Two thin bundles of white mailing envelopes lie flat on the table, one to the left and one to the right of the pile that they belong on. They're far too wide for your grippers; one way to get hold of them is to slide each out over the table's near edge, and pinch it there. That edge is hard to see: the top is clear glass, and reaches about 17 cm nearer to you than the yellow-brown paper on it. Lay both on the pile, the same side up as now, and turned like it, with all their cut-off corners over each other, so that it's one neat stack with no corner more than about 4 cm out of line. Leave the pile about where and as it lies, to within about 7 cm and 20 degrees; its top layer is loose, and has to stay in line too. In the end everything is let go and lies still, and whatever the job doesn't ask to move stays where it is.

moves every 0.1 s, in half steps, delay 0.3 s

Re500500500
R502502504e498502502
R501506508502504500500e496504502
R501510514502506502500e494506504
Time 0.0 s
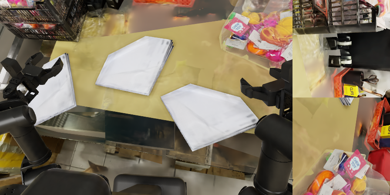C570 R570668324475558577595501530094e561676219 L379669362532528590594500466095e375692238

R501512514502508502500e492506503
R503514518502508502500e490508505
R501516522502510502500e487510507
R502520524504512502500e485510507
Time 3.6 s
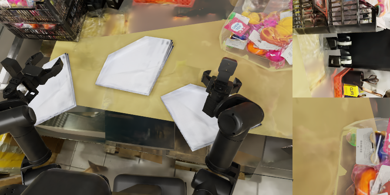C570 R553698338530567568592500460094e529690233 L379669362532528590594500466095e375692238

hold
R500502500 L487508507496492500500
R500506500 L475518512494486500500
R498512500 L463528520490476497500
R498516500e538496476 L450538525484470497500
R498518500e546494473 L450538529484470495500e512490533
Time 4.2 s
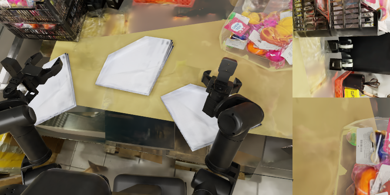C570 R554698338530566568592500460094e530690232 L376671363527530591596500471095e376691240

R502524496 L448536529486468497500e512488533
R496524496 L450538527484468497500
R496520498 L452536529484470497500
R498520498e540490479 L450536531486468497500
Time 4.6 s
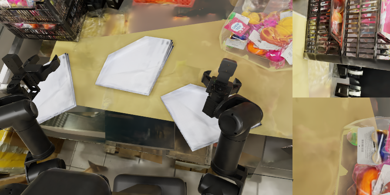C570 R554700338530566569592500460094e535690229 L366678368509538592600496492095e379690244

R498518498e546486477 L450538529486468495500
R502524494 L452538527484468495500e519474545
R496522498 L446536526484468495500e513468547
R498520498 L448538527486468495500
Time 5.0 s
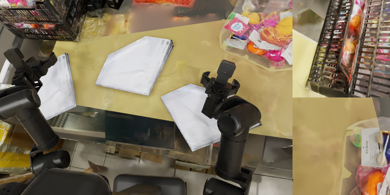C570 R554704338530566569591500460094e539689225 L354687374486549586598495519095e385686254

R498520498e517494489 L450540529486468497500
R498520498e519494489 L464546524486472495500
R498518498 L473544516488474495500e506470532
R496516498 L483538511490480497500e497480520
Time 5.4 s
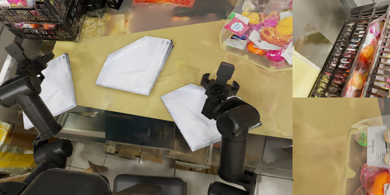C570 R554707338530566569592500460094e542688223 L343695379468558574591497542095e389680263

R498512498 L488532505492486499500
R498510498 L496528504496490498500
R498508498 L502526502496492498500
R498508498 L500522500496492500500e486500499
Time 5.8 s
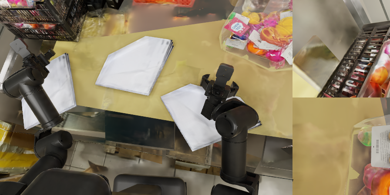C570 R554709338530566568592500460094e544688222 L338703381458564564583499556095e391675268

R498508498 L500516502498494500500e480502497
R500508498 L496516498
R500508498 L500514498498498500500
R498508498 L500512500498496500500
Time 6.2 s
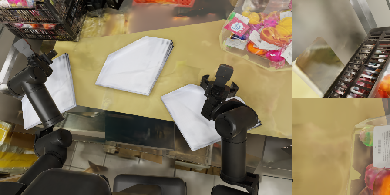C570 R553709338530566568592500460094e544688221 L338707381455566561580499560095e391674269

R498506498 L502512502498496498500e482500499
R498506500 L502510502498496498500e476500496
R498506500 L492508497
R498504500 L500506498
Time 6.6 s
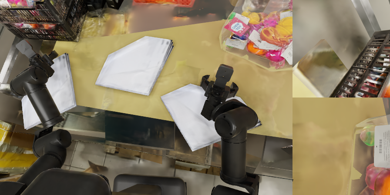C570 R554710338530566568592500460094e544688221 L339710382455567559579499562095e390675268

hold
hold
hold
hold
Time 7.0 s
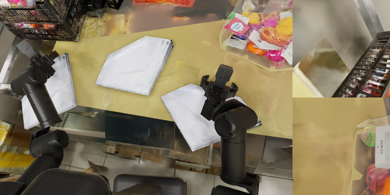C570 R553710338530566568592500460094e544688221 L338711381454567558578500562095e388675268

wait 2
R500504500 L500504500
R500510500 L500508500
R500512498 L500512500
R500510498 L502510500e480504493
R500508500 L502510500e475506490
R502510500 L496514498
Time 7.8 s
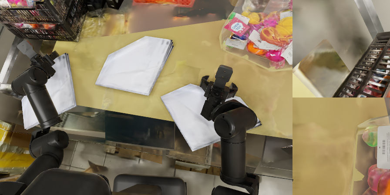C570 R553712338530567568592500460094e544688220 L338711381454567558578500563095e387675268

R500512500 L500516498
R500508498 L502512500
R500508500 L502512500
R502510500 L502516498e478504493
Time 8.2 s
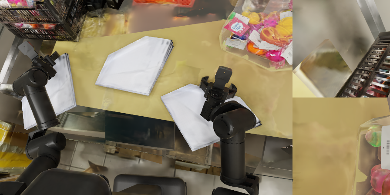C570 R553714338530567568592500460094e544688220 L338713381454567558578500563095e384676266

R500514498 L502520498e475504490
R500500500 L500500500500500500500
R500500500500500500500 L500500500
hold
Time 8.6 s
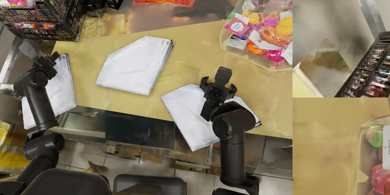C570 R554714338530566569592501460095e544688219 L337713382453566559578499563095e382676266

hold
hold
hold
R497500490 L509500491500502500500
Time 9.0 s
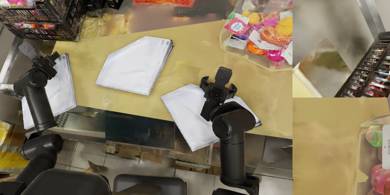C570 R554714338530566569592501460095e544688218 L338713382453566559578499563095e381676265

R493500482 L517498479498502502500
R488498471498500500500 L538500466498510502500
R486498465 L557500460498520500500e489538451
R490498475498498500500 L542502467498516500500e481530459
R488498467 L537502462498516502500
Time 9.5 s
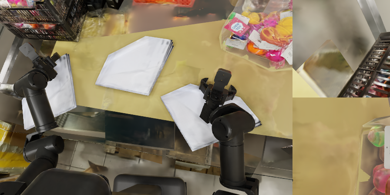C570 R552714335530566569592500460095e544689216 L341713379455566560580500561095e381679262

R485498455 L549500455500520502500
R487500461500498500500 L541504463500516502500
R487502461 L539504460500516502500
R483502453500496500500 L545500451500520500500e470522446
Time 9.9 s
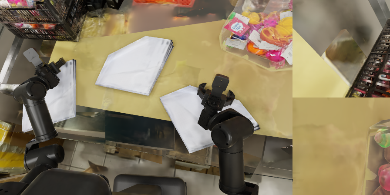C570 R549714328529567569592500461095e543690211 L351713371463567565587500550095e379684254

R487502459 L537502456500518500500e465514452
R487504457 L529504454500516504500
R483502451498498500500 L542504447500520502500
R485502459 L535506454498518500500
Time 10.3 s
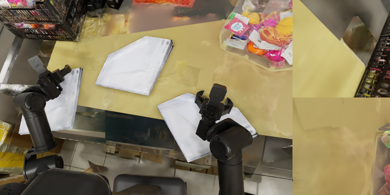C570 R547714321528566569593500463095e542690203 L358713364471567569592499540095e376689246

R488502463500498500500 L527504456498516500500e465502458
R489502459500496500500 L529500454500516502500e457500451
R487502457 L525504452500516504500
R489502461 L527504454500516502500
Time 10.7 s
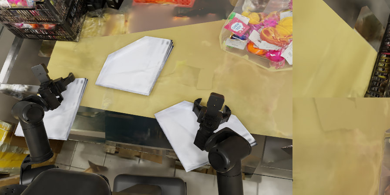C570 R543714312527566570593499464095e541690194 L366713354481567572596499527095e371691236

R493486478500494494500 L516486471500506494500
R499468492501488488500 L505470488501498488500
R502444498503482480500 L500446500505492480500e507498516
R504428500504478472500 L496430500508488476500e505498518
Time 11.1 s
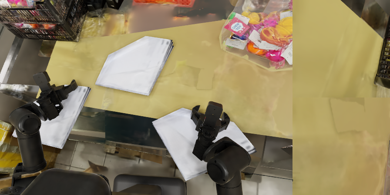C570 R541713305526567570594498467095e543688188 L370713346487567573598499518095e366691229

R501436488504474470500 L489440485506488474500
R497446478506474470500 L490454471506488472500
R491472453504476470494 L483472451506488474493e495508452
R486484441502476472494 L480488435506488474493e479506420
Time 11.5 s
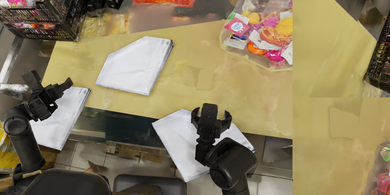C570 R541702304525561575597482482095e550682186 L370701344494566574595482524095e368692228

R480496433500474474491e554392415 L473502424504488476490
R484496435502474472493e551376421 L477502424504488476493
R485504453499482484500 L485502453503492486500e488498435
R485506451497484484494 L485500453503492486494e485492429
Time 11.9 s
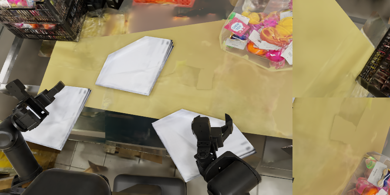C570 R539697294524553581592462497089e560668175 L367697333501564577588463530088e368693219

R490496445502480476500 L486500437503492480500
R485504455499484486500 L485504451501492486500
R485508451497484486494e519412485 L483502451501490484494
R487498447502478476500e519392489 L486496439503490478500e504482416
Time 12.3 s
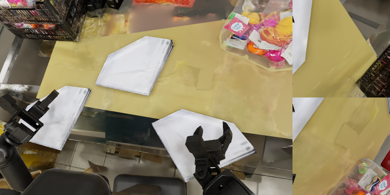C570 R537696284521548585584447509082e566648165 L365697322505561579580450533081e368693205

R487506455497484484500 L483502453503492486500e489476425
R487508451497486486495 L483504449501494486495
R487496447501480478500 L486500439503492478500
R491506453497486484500 L483502453501490486500
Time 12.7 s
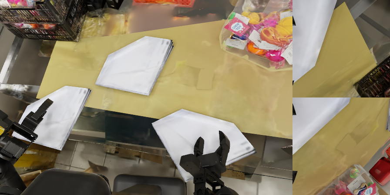C570 R535697275517547587576438519076e569630161 L362697312507559581572441537076e371692192

R491506453499484484494 L485502451501492486494e503466430
R487496447503478478495 L486496439503492478495e504452410
R493508453497486484500 L484508447499492488500
R493506453497486484494 L485504449501492486494
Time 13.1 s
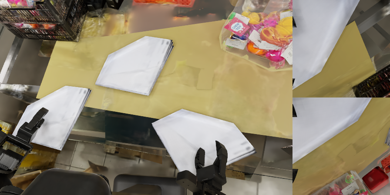C570 R533696267513543589565429525073e569619160 L360696304511556582563432538072e373689182

R487498447502480476495 L486496441503490478495e519450427
R493504455499486484500 L483504451501492486500e500446434
R491506453497486486494 L485508447499492486495
R488498445501480478500 L486500437501492480500
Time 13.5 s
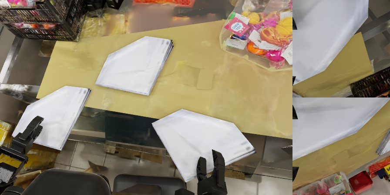C570 R531695258507540591550419531066e569609162 L358695294514551585551423539066e376682170

R493504455499486484500 L485504451501492486500e509448451
R493506455499486484495e490480495 L483504451501492486494e504436446
R487498447501480478500e486476495 L488504437501492478495
R495504454499488484500 L485506451499492484500
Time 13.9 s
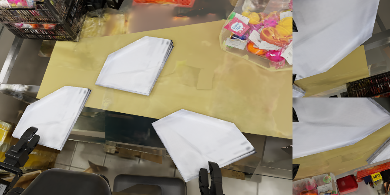C570 R529696247501540592534413537060e569601165 L354695282514547587537416539060e379671157

R495504460499488486494 L487506455499494488494e502442464
R491498459501484482495 L491498453503494484495e499428462
R491502455499486484500 L485508447499492484500
R496502474499492492500 L492506469499496490500
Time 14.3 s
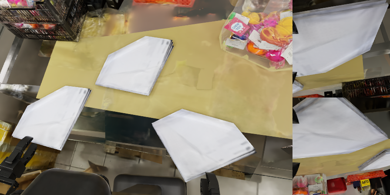C570 R528695240496538592519410538056e568598165 L352695274516544588526412539055e381662150

R497502480501494492495e487492489 L496504476498496494495e491452481
R495498480503492490495e485492485 L496500476501496492500e485440479
R495502478501494492500 L498506472499498492500
R497500484500494494500 L497504478500498494500
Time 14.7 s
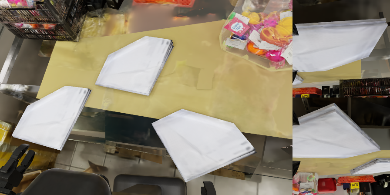C570 R526695233492538592506408539051e567596165 L349694266516540590516409538050e381652144

R499500488500496494500 L499502484500498494500e485456491
R499500490500496496500 L497502486e477444490
R499500490500496496500 L503506484496500496500
R497498490 L503504486498500496500
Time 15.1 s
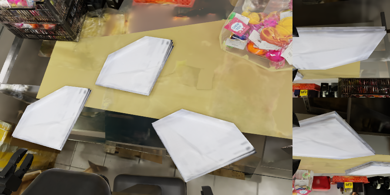C570 R525695229490538592499408539047e566595164 L348694262516539591511408537047e380644142

R499500490500496496500 L501500490500498494500e482458497
R499500492e489494491 L499500490e474448498
R500500496e489494489 L503506490
L504504496
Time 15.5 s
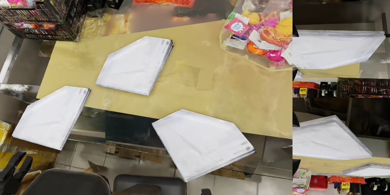C570 R525695227488539592496408538047e565594163 L348694260516538591508407537047e377637141

hold
hold
hold
R496512504510500501500 L500512506508502499500
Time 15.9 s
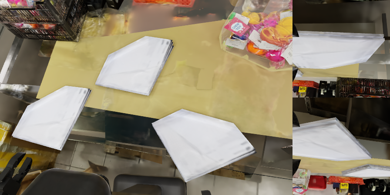C570 R525695227488539591495408538047e564597161 L348695259517539591507408538047e374633141

R494524506518500501500 L497524512516504497500
R491540509528500504500 L495540520527504492500e462550522
R489550511536498504500 L494550526535504490500e454562531
R487558517540498505500 L494562528535504490500
R487558521540500505500 L492560532535504490500
R488540535528500504500 L499542542524502494500
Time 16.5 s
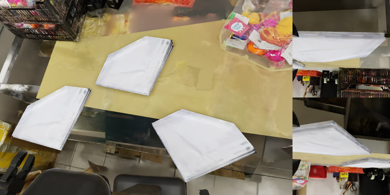C570 R523702228487521597497402521047e563612155 L347701262521521596505402520047e370642145

R489522543514500503500 L505524546514502495500e472542534
R491508540508500503500 L507510543510502497500e472522528
R494504524 L504508524
R495502520 L505504518
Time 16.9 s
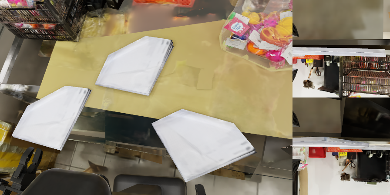C570 R521710234487501599500400501047e559632150 L347709270523502597501400502047e364655152

R495500520 L503500520
R497498522 L505498522
R497498518 L505498518
R497498514 L505498514
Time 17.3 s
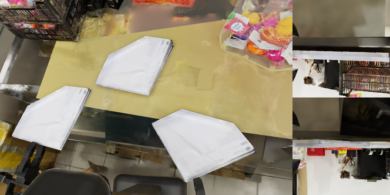C570 R520711239487500599500400500047e558636150 L348711274524501597500400501047e361658155

R497498512 L503498512e488496505
R497498512 L503498512e486496505
R497498512 L505500510
R499498510 L503500510
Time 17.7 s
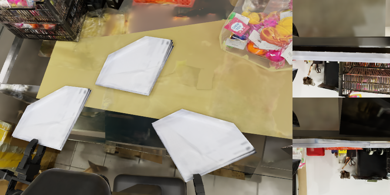C570 R520711242487500599500400500047e558638151 L348711277524500597500400500047e360659157

R500500506500498500460e509504509 L501498508502500500460
R500500504500500500460 L502498504502500500460
R498498502500500500462 L502500500500500500462
R498498500500500500482 L500500500500500500482
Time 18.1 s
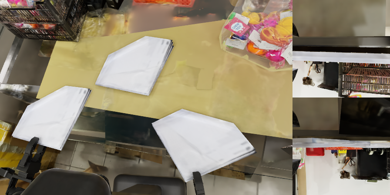C570 R520711244486500599500400500038e558638151 L349711279524500597500400500037e359659157

R500498500500500500493 L500502500500500500492
R500498498500500500494 L500502500500500500493
R500498500502500500494 L500500500500500500493
hold
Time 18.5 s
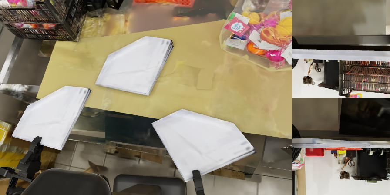C570 R520711244486500599500400500007e559639152 L349710279524500597500400499008e359660158

hold
hold
hold
hold
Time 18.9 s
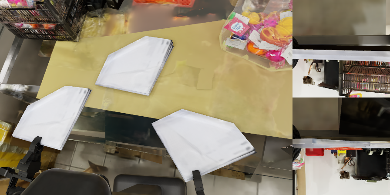C570 R520711244486499599500400499007e560637152 L349710279524500597500400499007e359660158

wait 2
R500476500
R500450500
R497420508498498500494
R497402516498496500494
R493428542498490500494
R492464562496484500494
R493478568498484500494e546490559
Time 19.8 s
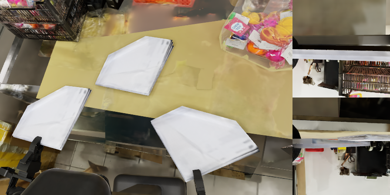C570 R519696245485499599500400499007e564629155 L349710279524500597500400499007e359660158

R491484570500484498494
R491492572498482498494
R491492574498482500494
R495492546500488500494
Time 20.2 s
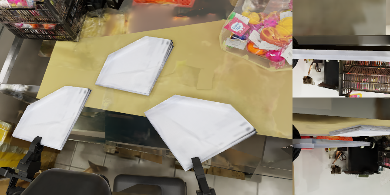C570 R518692258475502597500400502007e572624164 L349710279524500597500400499007e359660158

R493494546500488498494
R492500560498486498494
R491494576500484498494
R495494548500490498494
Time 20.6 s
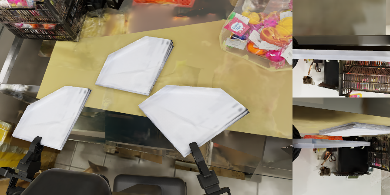C570 R516691269466504594500400504007e577625173 L349710279524500597500400499007e359660158

R495494548502488498494
R490498559498484500494
R489492577500482498494
R493494548500490498494
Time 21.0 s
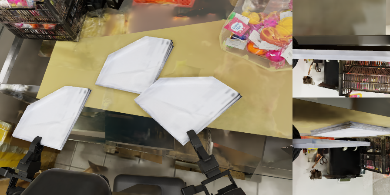C570 R515691279458505591499400505007e580626179 L349710279524500597500400499007e359660158

R493496548500488498494
R488500559498484500494
R487492577500480498494
R491496547500488498494
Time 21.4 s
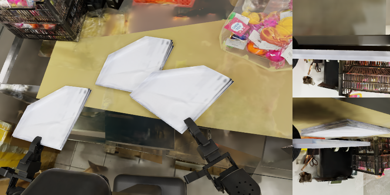C570 R513691291448507585499400507007e583628190 L349710279524500597500400499007e359660158

R491496547500490498494
R484500559498484500494
R481494575500480498494
R491494549500488498494
